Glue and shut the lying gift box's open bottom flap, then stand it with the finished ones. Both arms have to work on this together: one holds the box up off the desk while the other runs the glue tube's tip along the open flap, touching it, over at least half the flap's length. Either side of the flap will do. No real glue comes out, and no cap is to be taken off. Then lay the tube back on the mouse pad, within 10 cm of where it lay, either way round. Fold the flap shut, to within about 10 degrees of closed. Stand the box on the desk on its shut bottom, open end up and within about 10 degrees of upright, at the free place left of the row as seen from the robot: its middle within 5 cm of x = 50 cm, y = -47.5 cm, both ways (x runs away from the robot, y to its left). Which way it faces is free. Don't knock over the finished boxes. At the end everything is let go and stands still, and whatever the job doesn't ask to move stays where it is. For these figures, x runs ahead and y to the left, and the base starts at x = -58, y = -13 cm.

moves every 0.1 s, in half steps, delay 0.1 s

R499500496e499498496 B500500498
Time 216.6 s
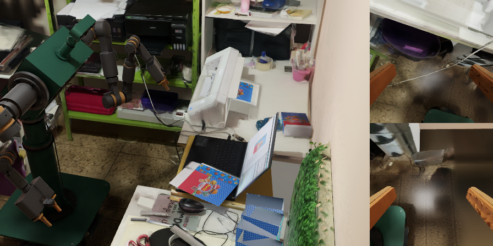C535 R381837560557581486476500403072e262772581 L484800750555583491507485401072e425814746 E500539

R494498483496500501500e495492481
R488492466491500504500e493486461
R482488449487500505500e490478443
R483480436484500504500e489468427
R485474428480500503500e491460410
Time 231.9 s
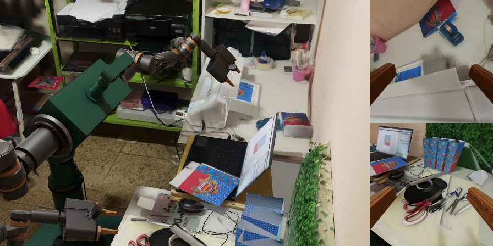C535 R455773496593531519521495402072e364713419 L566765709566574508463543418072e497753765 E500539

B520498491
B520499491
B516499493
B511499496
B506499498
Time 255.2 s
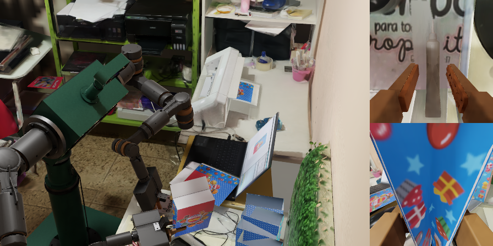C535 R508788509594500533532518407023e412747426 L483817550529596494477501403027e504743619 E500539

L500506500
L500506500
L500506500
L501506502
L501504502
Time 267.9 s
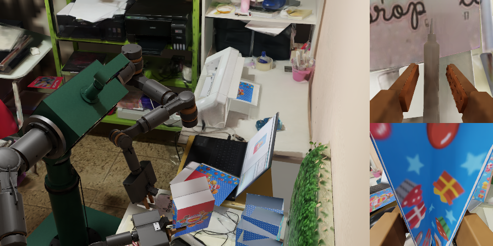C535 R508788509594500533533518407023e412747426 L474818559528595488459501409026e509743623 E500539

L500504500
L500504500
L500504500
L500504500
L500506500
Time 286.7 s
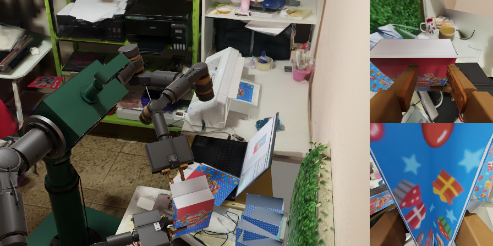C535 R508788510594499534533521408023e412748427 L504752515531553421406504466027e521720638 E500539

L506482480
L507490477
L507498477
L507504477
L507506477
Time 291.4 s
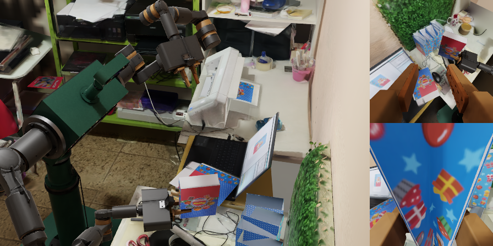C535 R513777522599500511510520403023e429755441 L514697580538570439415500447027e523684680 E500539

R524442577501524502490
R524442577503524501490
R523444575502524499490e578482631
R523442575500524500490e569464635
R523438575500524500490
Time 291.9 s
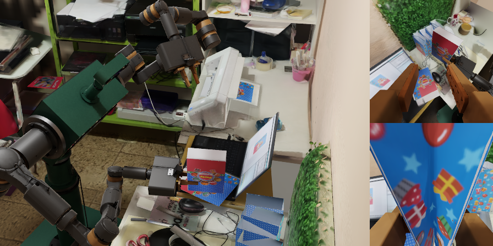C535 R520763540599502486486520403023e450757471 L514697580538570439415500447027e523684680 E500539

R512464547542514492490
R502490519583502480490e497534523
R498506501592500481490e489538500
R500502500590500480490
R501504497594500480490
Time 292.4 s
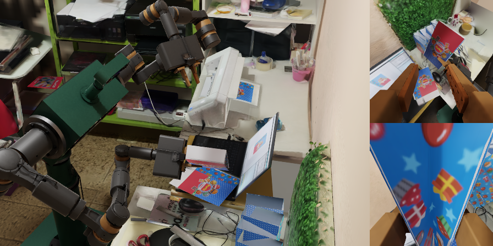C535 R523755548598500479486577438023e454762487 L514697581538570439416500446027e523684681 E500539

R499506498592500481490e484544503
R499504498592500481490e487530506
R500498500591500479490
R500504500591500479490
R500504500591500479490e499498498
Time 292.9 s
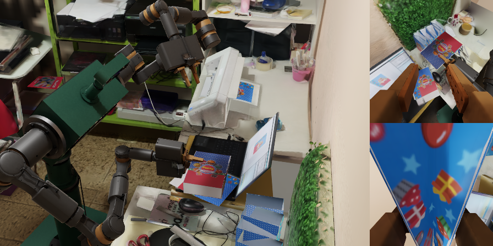C535 R523757548598501479504597523023e450774488 L514697581538570439416500446027e523684681 E500539

R500500500591500479490e505488496
R499498498591500479490
R500500500591500479490
R500502500591500479490e504492498
R499500498591500479490e505488496
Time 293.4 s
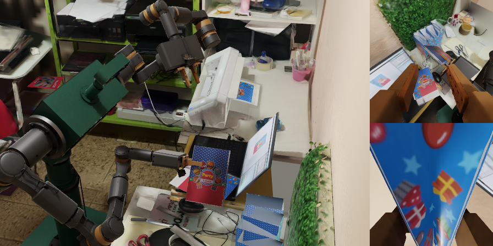C535 R522757548598500479519539590023e449775488 L514697581538570439416500446027e523684681 E500539

R500498500590500480490
R500500500550500489490
R499502498510500498490e503494497
Re505488496
hold
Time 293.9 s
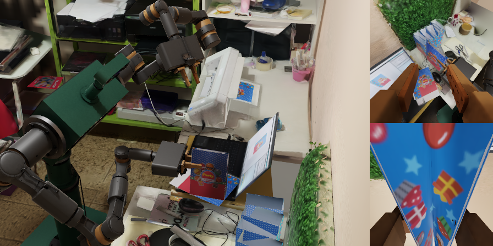C535 R522756548598500479521500598023e449774488 L514697581538570439416500446027e523684681 E500539

hold
hold
R505504502e501498502
R518512512e502496505
R537524519497498499490e507492510
R554534524497498497490e507488512
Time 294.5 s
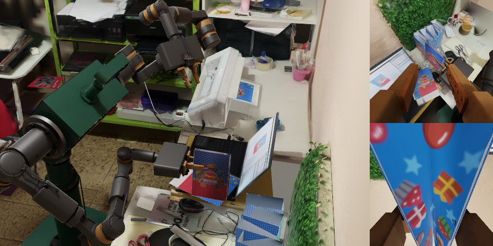C535 R527759550598499479521501598023e450773489 L514697581538570439416500446027e523684681 E500539

R567544523497498497490e510486517
R579550520e511484519
R585556510497498499490e512482521
R590556500e512480521
R590558486e511480524
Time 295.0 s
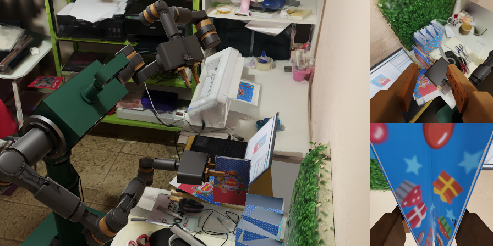C535 R545772554598497482518502598023e452770493 L514697581538570439416500446027e523684681 E500539

R586552477499504503490e511480526
R579544467e511482524
R570534465503504501490e508484518
R555528462e507486516
R542518471503504501490e505490511
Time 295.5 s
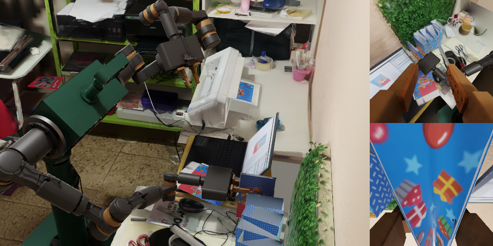C535 R567785546598499479521501598023e455765499 L514697581538570439416500446027e523684681 E500539

R524508481e503494507
R508502494e501496502
hold
hold
hold
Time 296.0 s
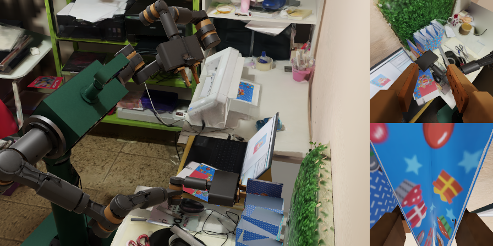C535 R570786544598500478522501598023e455764501 L514697581538570439416500446027e523684681 E500539

hold
R499502498
R500504500
R500504500
Re511468504
R500502500e513460505
R501496502
R500504500
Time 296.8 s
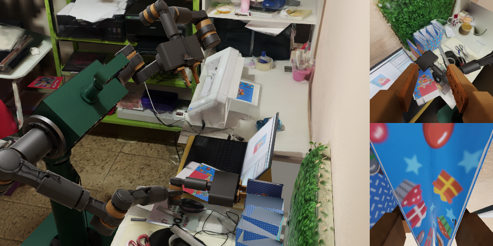C535 R571786544598500478522501598023e457759502 L514697581538570439416500446027e523684681 E500539

R499506498
R499506498e508474508
R500504500e509470509
R501498502
R500504500
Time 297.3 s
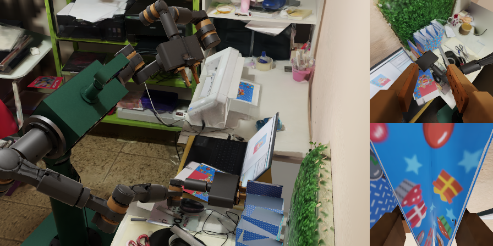C535 R571788544598500478522501598023e458756503 L514697581538570439416500446027e523684681 E500539

R500506500
R500506500
R500506500e502490504
R500504500e502488504
R498502501
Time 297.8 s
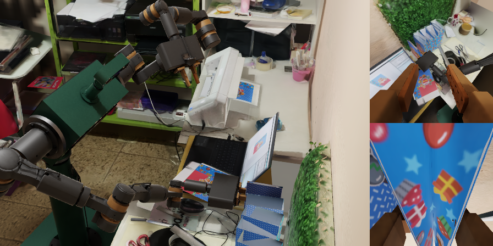C535 R571790543597500478522501597023e458756504 L514697581538570439416500446027e523684681 E500539

R499504498
R500506500
R500506500
R499504498
R500506500
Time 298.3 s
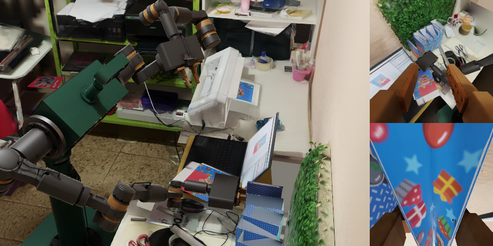C535 R571790543597499478522501597023e458755504 L514697581538570439416500446027e523684681 E500539

R500506500
R500500500
R500500500
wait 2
R500502500500500500518
R500502500500500500518
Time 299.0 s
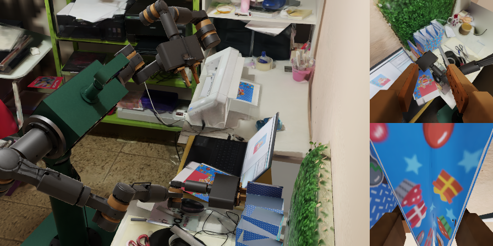C535 R571790543597499478522501597025e458756505 L514697581538570439416500446027e523684681 E500539

R500502500500500500514
hold
hold
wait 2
R488492503
R477484503
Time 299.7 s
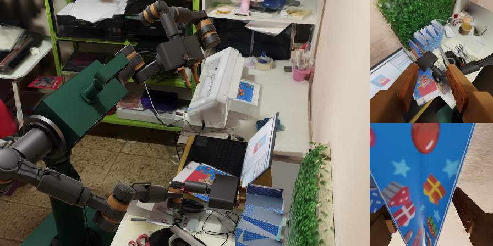C535 R570790544597499478522501597040e458755504 L514697581538570439416500446027e523684681 E500539

R465476509500500500505
R454468509500500500505
R443462514
R438456512
R434452514
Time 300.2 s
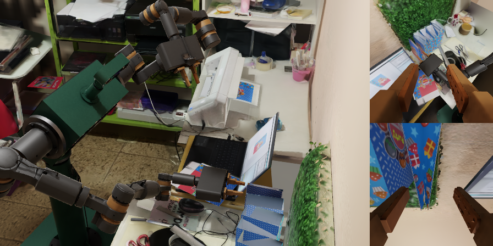C535 R556782548598500478522500598045e459750499 L514697581538570439416500446027e523684681 E500539

R431450517
R429450518
R429448518
R461470511
R491494504
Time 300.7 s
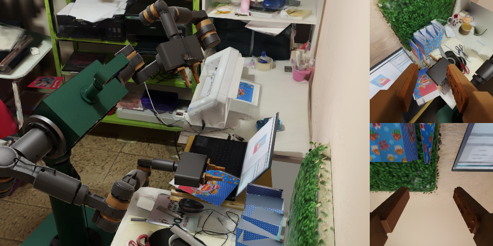C535 R541770551598500478522500598045e459744495 L514697581538570439416500446027e523684681 E500539

hold
hold
hold
hold
hold
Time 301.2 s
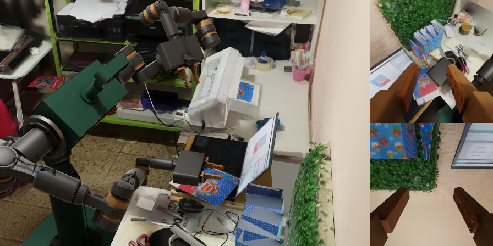C535 R540769552598499478522500598045e459744495 L514697581538570439416500446027e523684681 E500539

hold
hold
hold
hold
hold
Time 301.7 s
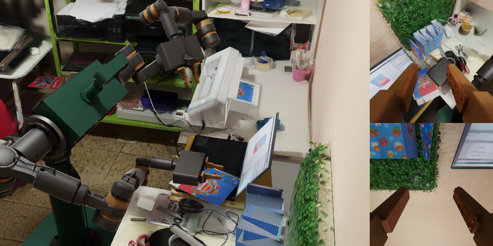C535 R540769552598499478522500598045e459744495 L514697581538570439416500446027e523684681 E500539

hold
hold
hold
hold
hold
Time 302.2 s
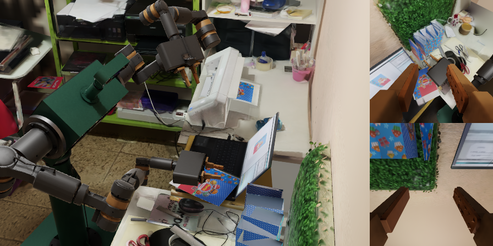C535 R540769552598499478522500598045e459744495 L514697581538570439416500446027e523684681 E500539

done
